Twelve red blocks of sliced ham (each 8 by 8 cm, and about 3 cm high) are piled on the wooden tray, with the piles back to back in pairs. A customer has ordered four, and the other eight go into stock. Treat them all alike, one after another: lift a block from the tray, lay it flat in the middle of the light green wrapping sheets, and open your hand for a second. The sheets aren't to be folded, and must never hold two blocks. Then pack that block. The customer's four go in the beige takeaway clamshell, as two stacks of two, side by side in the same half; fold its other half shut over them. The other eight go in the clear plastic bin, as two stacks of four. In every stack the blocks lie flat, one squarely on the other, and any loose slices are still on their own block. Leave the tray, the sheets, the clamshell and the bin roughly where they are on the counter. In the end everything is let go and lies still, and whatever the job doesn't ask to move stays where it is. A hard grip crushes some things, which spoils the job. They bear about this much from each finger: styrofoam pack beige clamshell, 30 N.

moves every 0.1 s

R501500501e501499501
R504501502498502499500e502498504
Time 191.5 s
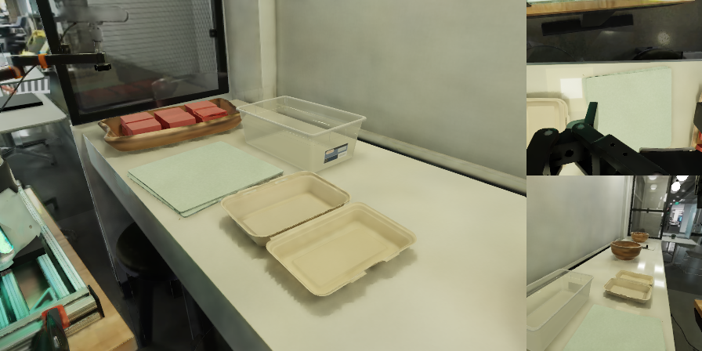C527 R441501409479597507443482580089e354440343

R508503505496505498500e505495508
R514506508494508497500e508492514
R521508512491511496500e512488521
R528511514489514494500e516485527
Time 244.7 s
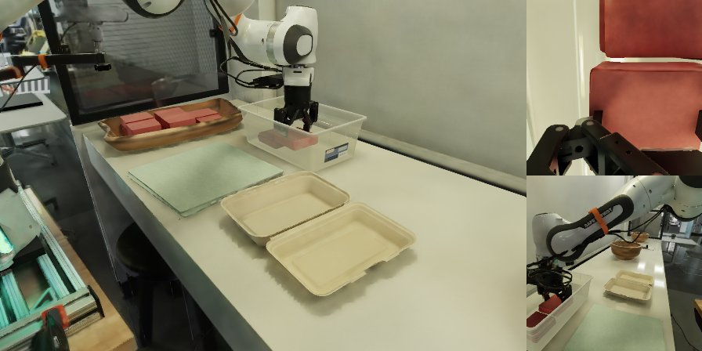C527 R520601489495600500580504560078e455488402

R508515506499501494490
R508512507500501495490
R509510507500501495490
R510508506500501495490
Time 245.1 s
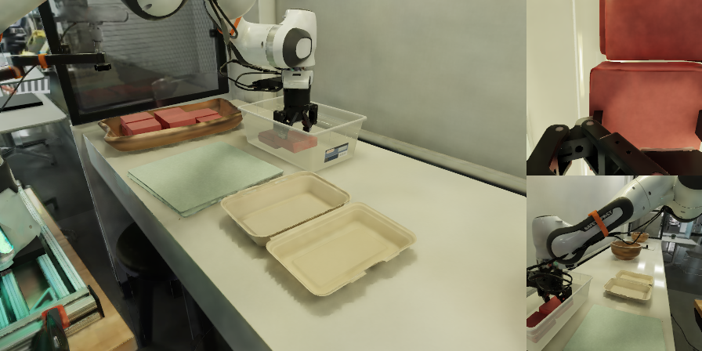C527 R520602489495600500580504560078e455489402

R510508506500501495490
R509508506500501495490
R507508506500501496490
R504506505
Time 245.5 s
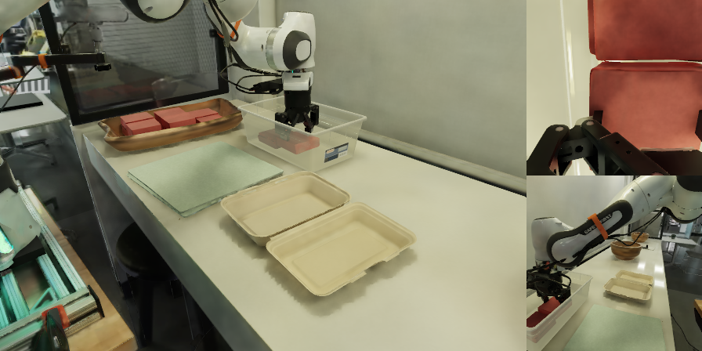C527 R522604491499600500581501559078e455490403

R503503503
R502500501
R502498499
R501498498
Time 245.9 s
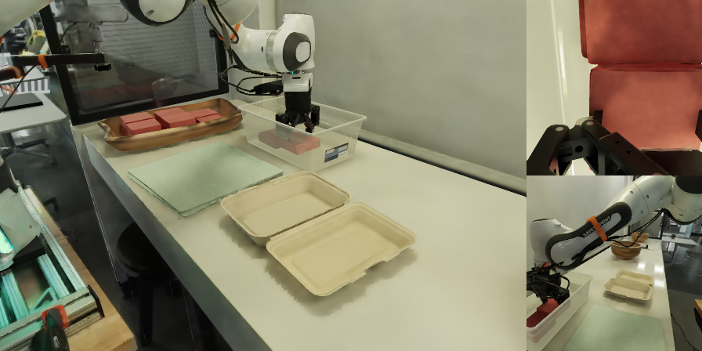C527 R522605491500600500581500559078e455491404

R499499498
R498499498
R498500498
R498500498
R498500498
R498500498
R498500498
R498499498500499500514
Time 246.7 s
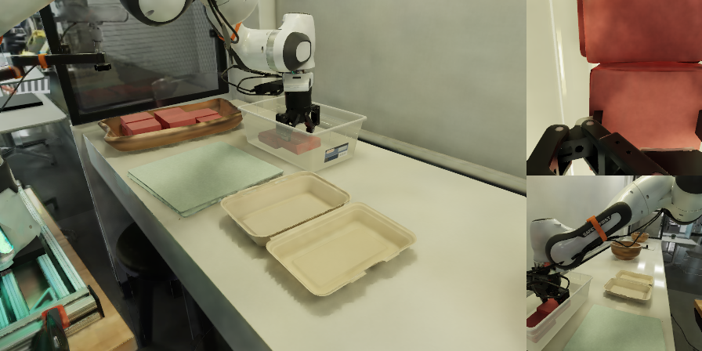C527 R523604491500600500581500559078e455491404

R498499498500499500511
R498499498500499500511
R499499499500499500505
R499499499
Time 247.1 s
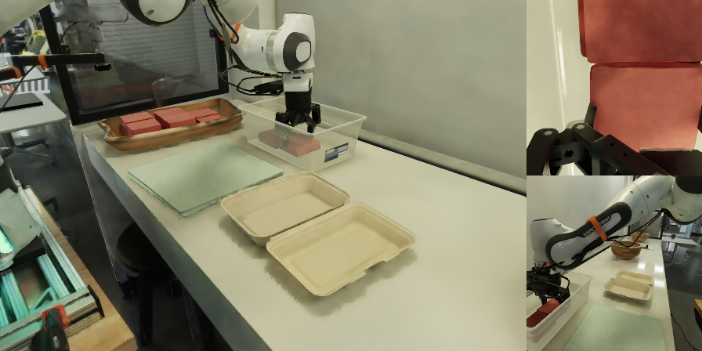C527 R523604491500600500581500559089e455491404

R498499499
R497488498
R496477497
R498464499
R499455500
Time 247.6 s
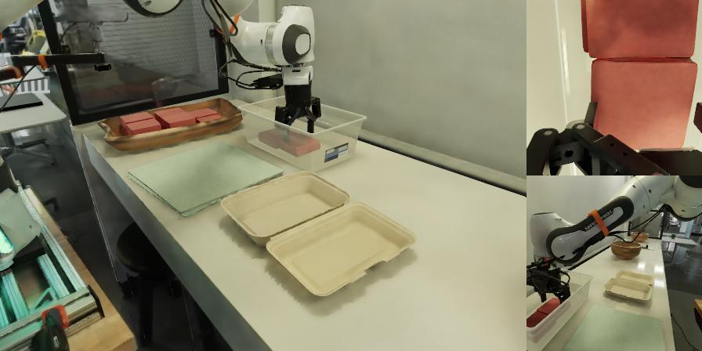C527 R523598492502600501581498559089e454487403

R497450499
R495449498
R491442498499500503500
R489436498499501504500
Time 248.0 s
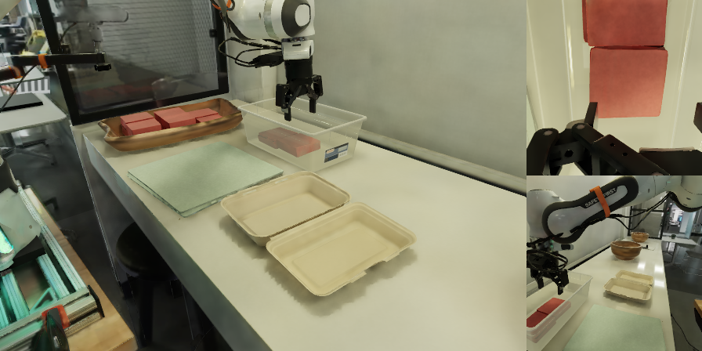C527 R524585492503600501580497559089e452480401

R481440501499500504500
R475447504499500504500
R464465509499500504500
R456480512499500504500
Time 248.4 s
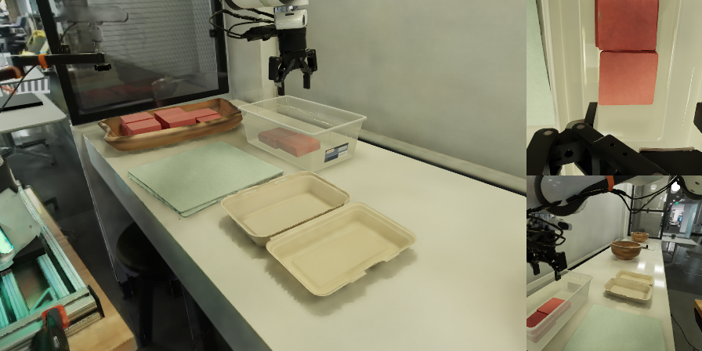C527 R519567494503600500580497560089e448471400

R450494514500501504500
R448503515500502504500
R450506517500502503500
R452507519502503503500
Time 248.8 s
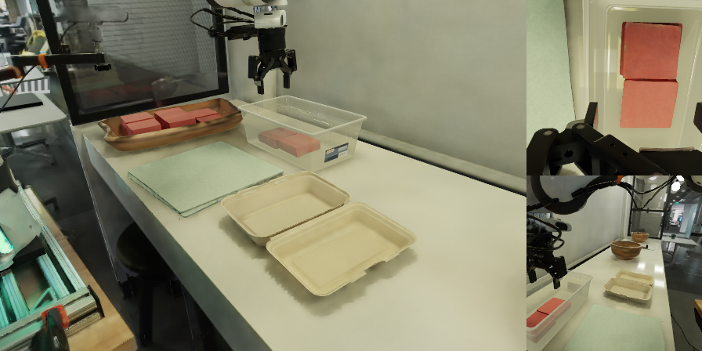C527 R504568498501600499579500561089e445467400

R453507522504503504500
R453506522506504504500
R453506523508504506500
R453505522509504507500
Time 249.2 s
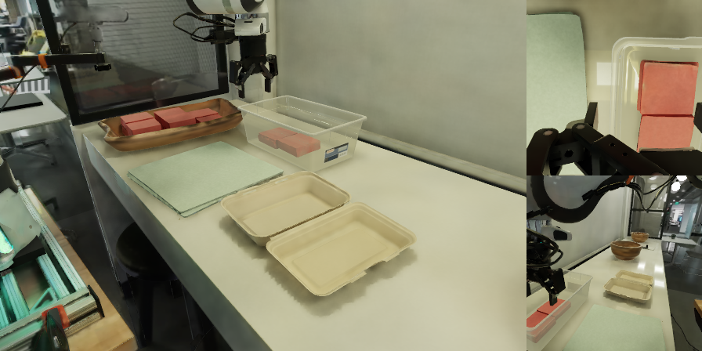C527 R491571504498600503580500560089e443464400

R454504522510504508500
R455504521512505508500
R455503521513505509500
R455503521513505510500
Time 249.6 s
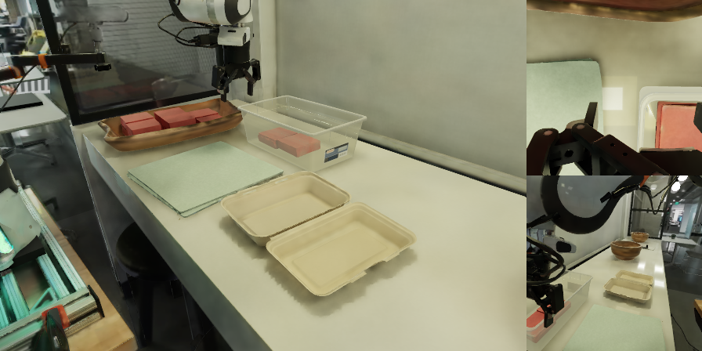C527 R477574510491599514580499559089e443463398

R455503521513505510500
R456503523513506510500
R456503525513506510500
R456503526513505510500
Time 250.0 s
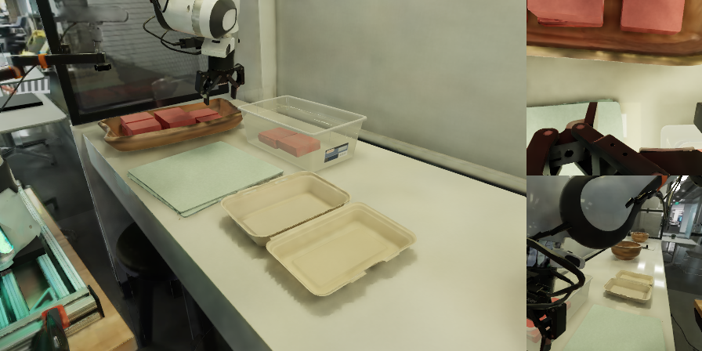C527 R463577515485596525582498558089e444463396

R456503528514505511500
R457504529514505512500
R457505529513505511500
R458505530512505511500
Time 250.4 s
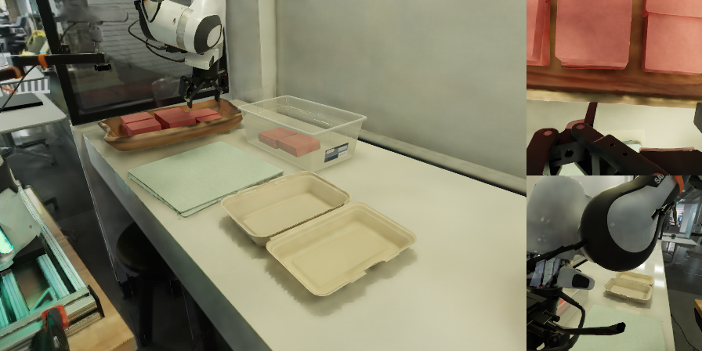C527 R449580520478591535582498556089e445464396

R458504531511505510500
R459505532509505509500
R462506532507505507500
R467507531505505505500
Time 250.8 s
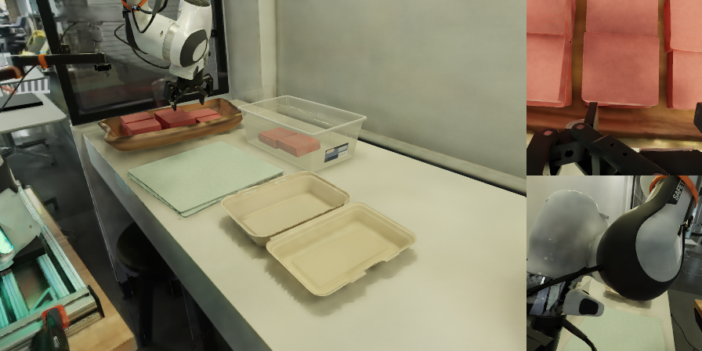C527 R437582524473587542583499555089e446467398

R474507528503504504500
R486505523502504503500
R492506520502504502500
R496507519502504502500
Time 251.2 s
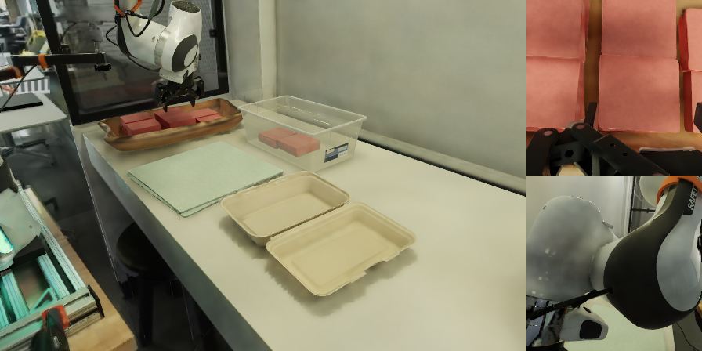C527 R429584528472586543583500555089e445468403

R497509518502504502500
R496509518501504502500
R496508519501504502500
R498508518501503501500
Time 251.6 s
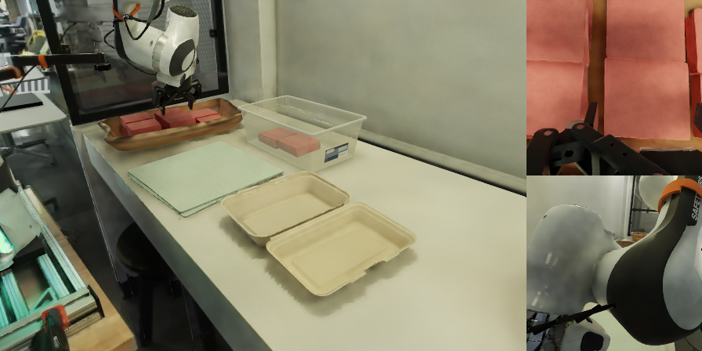C527 R426586529472586543584500555089e444469405

R500509518502503501500
R502510518502503501500
R503508518502503501500
R504506517501503501500
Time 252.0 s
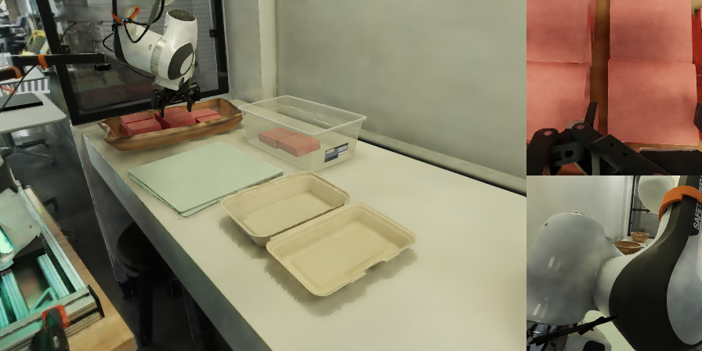C527 R425588529472586543584500555089e444470406

R505503518501503501500
R506502518502503501500
R506501518502503501500
R506501518502503501500
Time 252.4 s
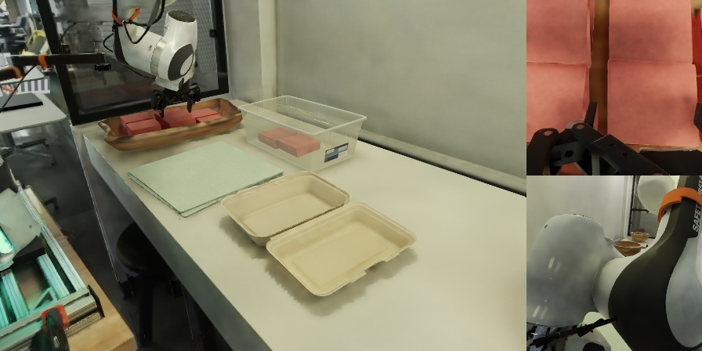C527 R425588530472585544584500554089e444470407

R505502516501503501500
R504501513
R503501508
R502500503
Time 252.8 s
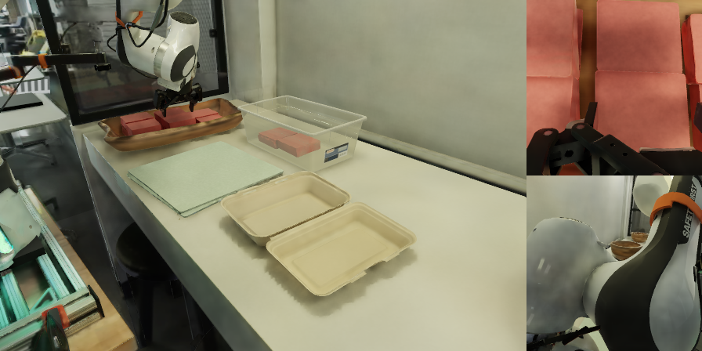C527 R426589533472585545585500552089e444473409

hold
R501499498
R500499498
R500499498
R500499497
R500499497
R500499497
R500499497
R500499497
R500499497
R500502497
R500506498500502500500
R500509498
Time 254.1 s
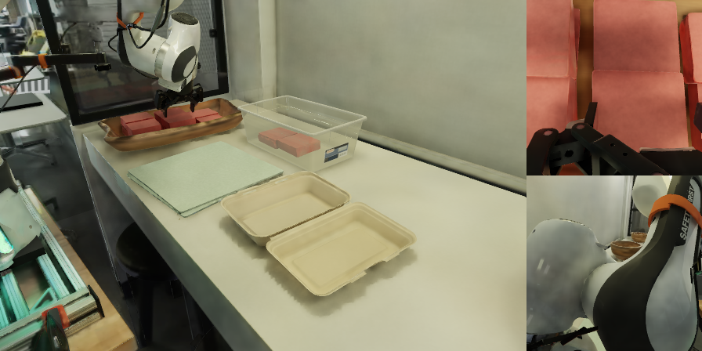C527 R427590533472585545586500552089e444473409

R499512498
R498510500
R496510502
R496511503
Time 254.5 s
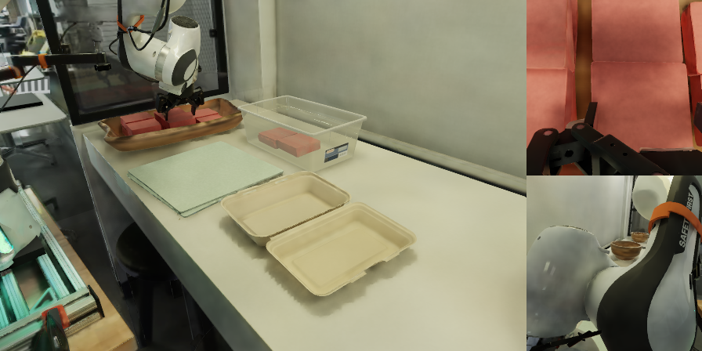C527 R427592532473585545586500551089e444473409

R495510503
R495511503
R495511503
R495509504
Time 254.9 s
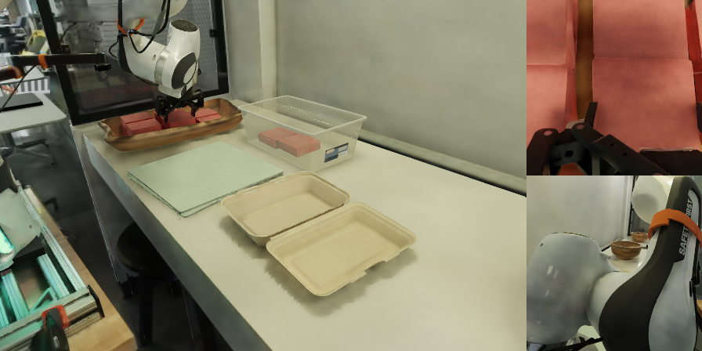C527 R427594532473585545586500551089e444474410

R496507504
R496505504
R497504504
R497504504
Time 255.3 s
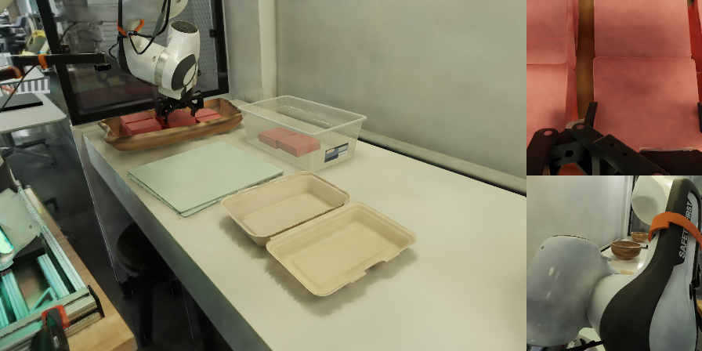C527 R427595532473585545586500551089e445475410

R497504504
R497504504
R498503503
R500501503
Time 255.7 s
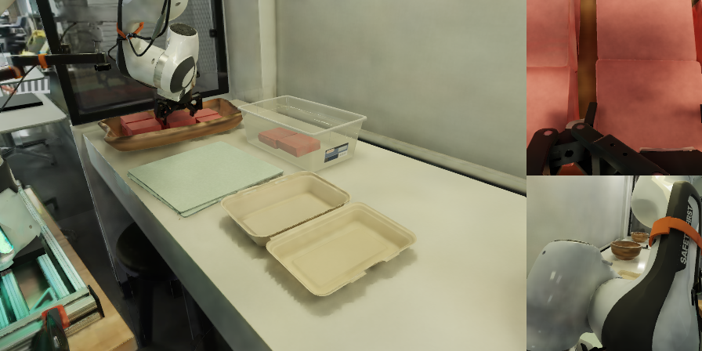C527 R426596532473585546586500551089e444475411

R501500502
R502499502
R502499502
hold
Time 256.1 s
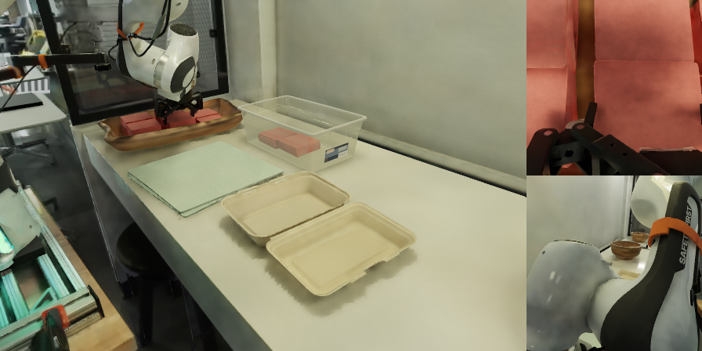C527 R426595533473585546586500550089e445476411

hold
hold
hold
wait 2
R500501499499500500460
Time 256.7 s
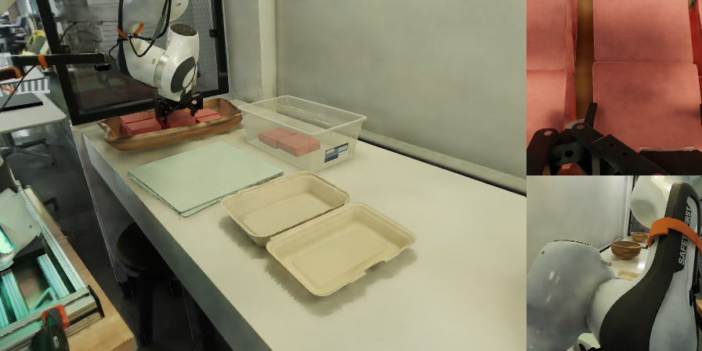C527 R426595533473585546586500550089e445476411

R500501499499500500460
R500501499499500500460
R500501499499499500460
R500501499499499500460
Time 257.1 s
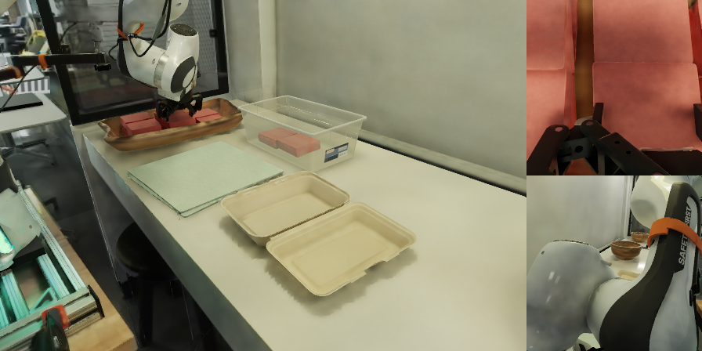C527 R426595533473585546586500550078e445476411

R500501499500499500460
R500490498
R501478497
R504466490
R507455483
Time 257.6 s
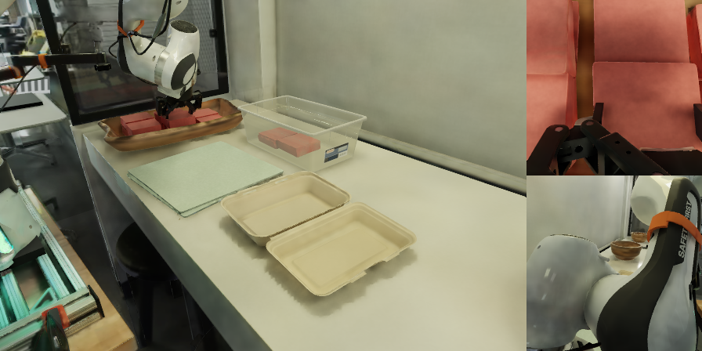C527 R426592534472584546586501551078e445475409

R512456469
R514462456
R515474446
R514484442
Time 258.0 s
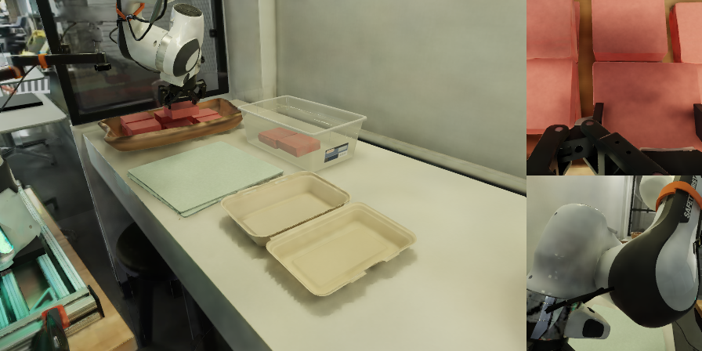C527 R432584526473584546587501550078e447469399

R513491441
R512494442
R512494444500497498490
R512494445501496498490
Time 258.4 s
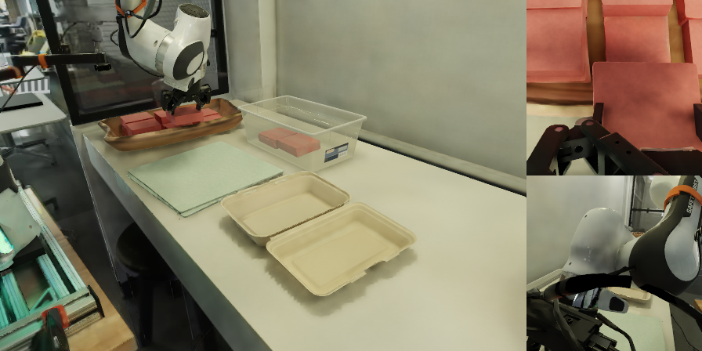C527 R437584512472585545587502550078e449466389

R513493447501496498490
R513494447501495498490
R513494447501495498490
R512494448501495498490
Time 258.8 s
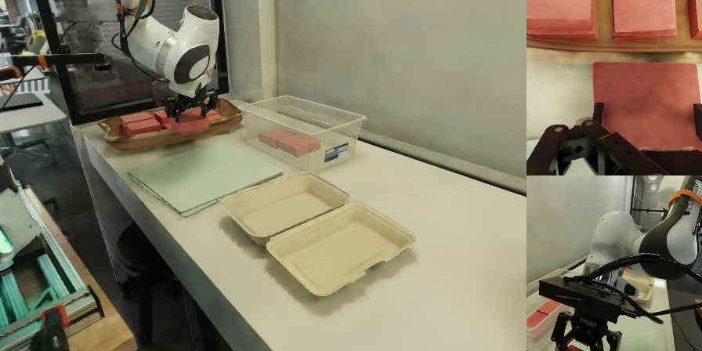C527 R444585497471585544586502552078e450465375

R511494448501495498490
R511494449501495498490
R511494450502495498490
R511495451502495499490
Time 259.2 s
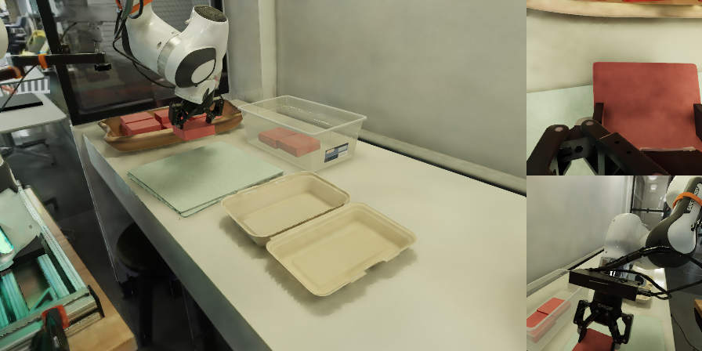C527 R449586482470585543584502554078e449464363

R511496452502495499490
R510496454503495499490
R509500457503496499490
R507504459504496500490
